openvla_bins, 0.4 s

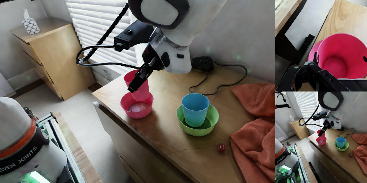R -5 -28 564, -43 51 75, 43 -62 66, 74. Camera 450, -16 -77 -62

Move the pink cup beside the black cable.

148 105 156 89 156 107 100
